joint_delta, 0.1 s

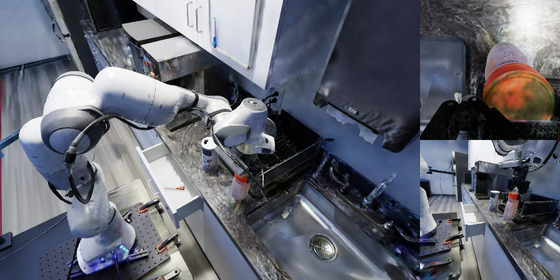R joints -11 0 -6 -125 0 126 -18, 511 -154 391, -1 0 -100, -1 100 0, 71. Camera 104 -521 1127, 40 58 -71, 83 -56 0

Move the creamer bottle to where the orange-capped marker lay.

R505483506479498507511461
